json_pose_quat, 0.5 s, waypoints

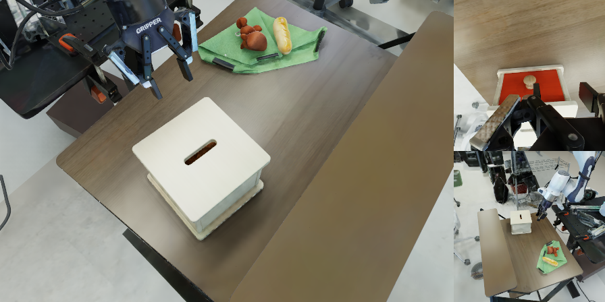R 533 -78 123, 38 -6 -92, 17 98 1, 55. Camera 820 -266 535, -30 34 -89, 74 67 1
{"arm": {"position": [0.533, -0.078, 0.123], "rotation": [0.194, 0.087, 0.977, -0.013], "gripper": 0.055}}

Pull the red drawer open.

{"arm": {"position": [0.542, -0.120, 0.119], "rotation": [0.181, 0.056, 0.982, -0.008]}}
